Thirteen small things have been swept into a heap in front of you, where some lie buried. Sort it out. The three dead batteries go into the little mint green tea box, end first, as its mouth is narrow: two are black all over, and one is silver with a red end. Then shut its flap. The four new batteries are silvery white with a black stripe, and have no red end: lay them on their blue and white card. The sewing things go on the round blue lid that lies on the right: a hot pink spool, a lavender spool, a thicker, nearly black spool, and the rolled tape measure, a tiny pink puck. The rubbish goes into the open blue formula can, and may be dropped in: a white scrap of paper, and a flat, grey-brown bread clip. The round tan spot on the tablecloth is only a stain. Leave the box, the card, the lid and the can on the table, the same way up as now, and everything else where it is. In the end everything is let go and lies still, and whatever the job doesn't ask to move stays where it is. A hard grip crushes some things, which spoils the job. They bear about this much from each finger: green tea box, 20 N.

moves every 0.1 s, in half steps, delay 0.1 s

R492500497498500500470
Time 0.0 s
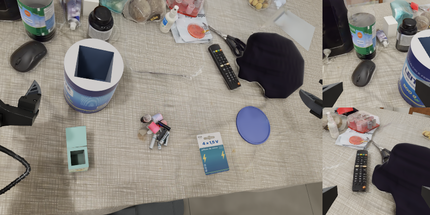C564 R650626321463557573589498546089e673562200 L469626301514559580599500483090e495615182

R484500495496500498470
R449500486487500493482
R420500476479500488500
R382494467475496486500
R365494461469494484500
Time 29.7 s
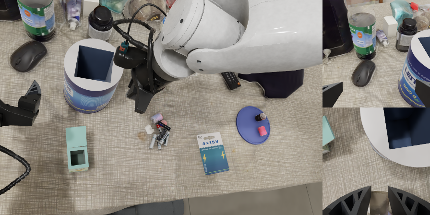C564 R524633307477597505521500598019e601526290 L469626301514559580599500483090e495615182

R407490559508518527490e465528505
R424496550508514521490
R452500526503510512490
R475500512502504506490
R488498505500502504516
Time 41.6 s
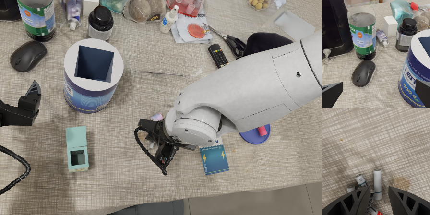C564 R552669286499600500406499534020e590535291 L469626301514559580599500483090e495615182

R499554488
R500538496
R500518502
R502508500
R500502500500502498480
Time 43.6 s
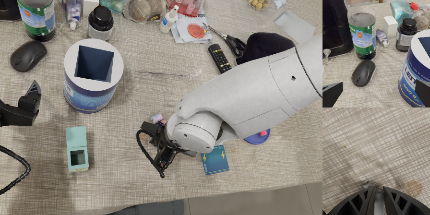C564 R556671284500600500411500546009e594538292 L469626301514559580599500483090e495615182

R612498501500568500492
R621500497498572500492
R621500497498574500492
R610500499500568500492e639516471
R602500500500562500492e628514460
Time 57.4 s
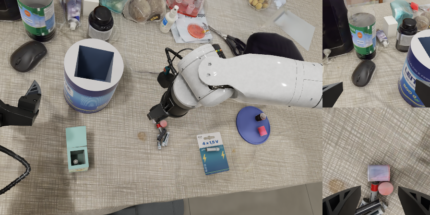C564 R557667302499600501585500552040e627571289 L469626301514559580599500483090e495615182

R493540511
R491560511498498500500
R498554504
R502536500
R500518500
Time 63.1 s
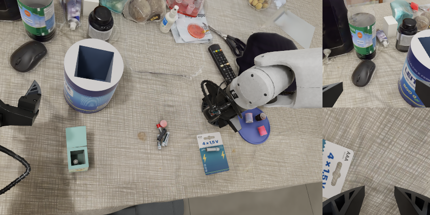C564 R588666307500600499442500581032e635541287 L469626301514559580599500483090e495615182

R375500482502450500500
R393502486500458498500
R435502491500474498500
R464500497502486500500e476510504
R490502499
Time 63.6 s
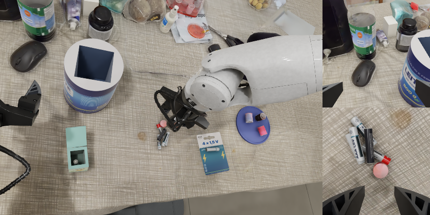C564 R563666303500600500417500556032e614543294 L469626301514559580599500483090e495615182

R496502500
hold
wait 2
R498508496
R496516494
R493542489
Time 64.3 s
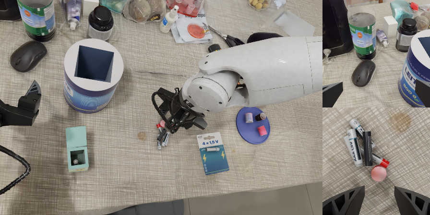C564 R562668303500600500417500555032e614545294 L469626301514559580599500483090e495615182

R493562489
R499556490
R502538496
R502520502
R502510500
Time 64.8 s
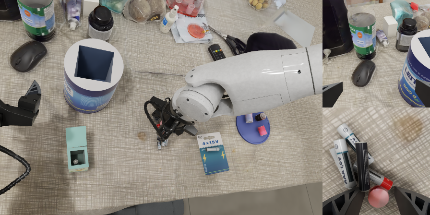C564 R560678301500600500417500556032e610553295 L469626301514559580599500483090e495615182

R502504500500500500478
R502502498500500500478
R502502498500500500488
R502502498500500500490
R502502498500500498490
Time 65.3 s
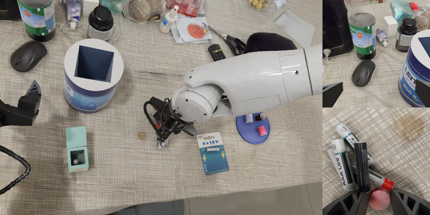C564 R560679301500600500417500556020e610553295 L469626301514559580599500483090e495615182

R502502498498500498490
hold
hold
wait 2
R504490500
R508480499
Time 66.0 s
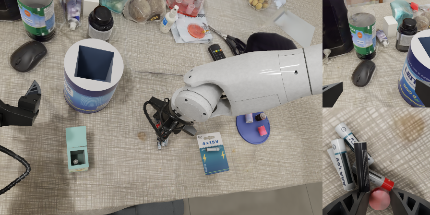C564 R560679301500600500417500556020e611552294 L469626301514559580599500483090e495615182

R532460501500504500490
R556448500500506500490
R594464503502510500490
R618486501500512500490
R635498497498514500490
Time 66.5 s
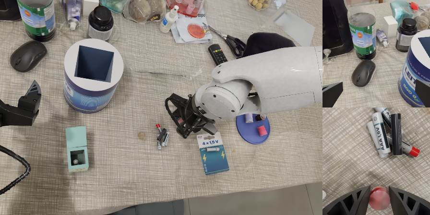C564 R575671301500600500420500559020e622544292 L469626301514559580599500483090e495615182

R632496500500514500490
R634496501500514500490
R634498501500514500490
R636498501500516500490
R634498501500516500490
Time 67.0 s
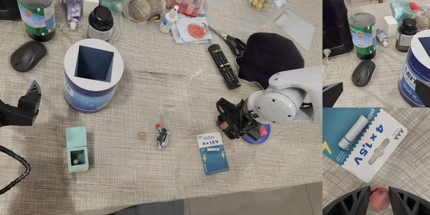C564 R609671301500600499427501568020e645539282 L469626301514559580599500483090e495615182

R622498504502514500490
R610498505502514500490e561500443
R574514504502510500490e537512467
R544528503502506500490
R516528501
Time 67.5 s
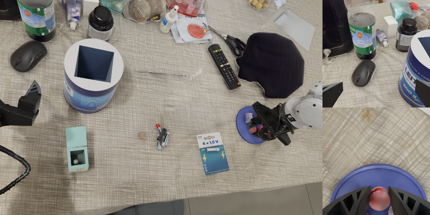C564 R635673301500600500434500575020e658538270 L469626301514559580599500483090e495615182

R506520504
R497510508
R495504508
R496500506500500500514
R496500506500500500508
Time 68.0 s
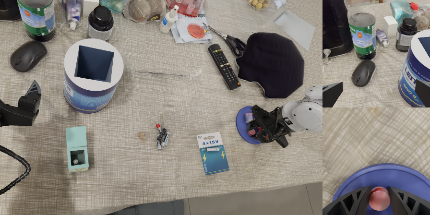C564 R637677300500600499434501575022e658541272 L469626301514559580599500483090e495615182

R497498508
R498498506
R498498506
R498498506
R498498504
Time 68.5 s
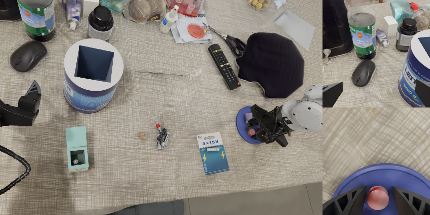C564 R636677301500600499434501575028e657541272 L469626301514559580599500483090e495615182

hold
hold
R496490502
R494482500
R474462494500498500500
R457446489500496500500
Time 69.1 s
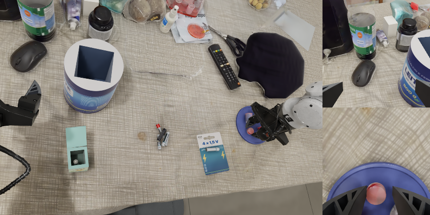C564 R635674302500600499434501575028e657540272 L469626301514559580599500483090e495615182

R417456487502490502489
R393478482500488500489
R375492478498486500494
R371498480500484502500
R369500478500484502500
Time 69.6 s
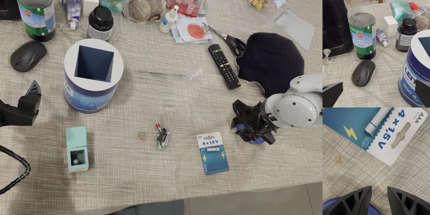C564 R612666298501600500428500570018e650536278 L469626301514559580599500483090e495615182

R369500478500484500500
R369500478500484500500
R369500478498484502500
R373500482500486502500
R373500486502486500500
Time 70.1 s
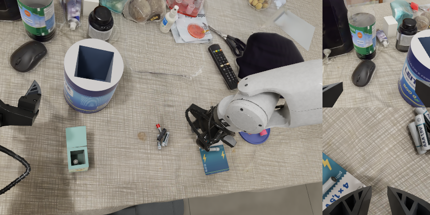C564 R579666293500600500420500560018e630541290 L469626301514559580599500483090e495615182

R393502486500488500500
R411502489500490502500e437526513
R450502494
R472500498
R492500501
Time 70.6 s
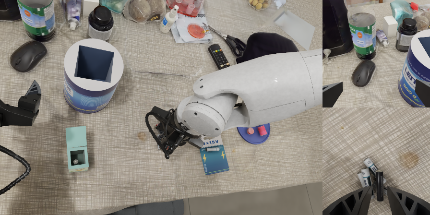C564 R558667290500600500416500554018e614547294 L469626301514559580599500483090e495615182

hold
hold
hold
R500510498500498498500
R496520494
R497536490500496500500
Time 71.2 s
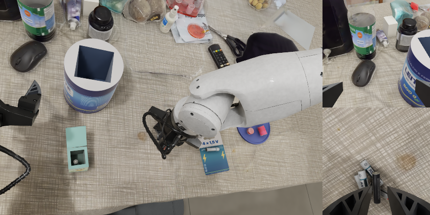C564 R557668290500600500416500553018e612548294 L469626301514559580599500483090e495615182

R497546490
R501536492
R500522498
R502514502
R502512500
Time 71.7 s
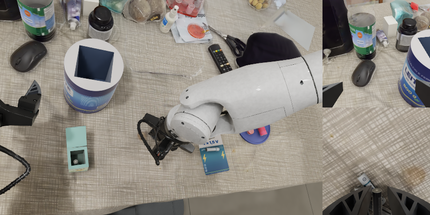C564 R556675288500600500415500553018e610553295 L469626301514559580599500483090e495615182

R502508500
R502504500
R502502500500498500482
R502502500500498500482
R502502502502498500491
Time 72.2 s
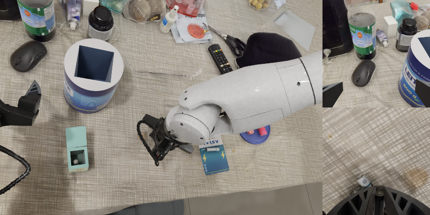C564 R556676288500600499415500552009e609554295 L469626301514559580599500483090e495615182

R502502502502500500491
R502502500500500500491
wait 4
R502494500
R500486500
R487456493492506505491
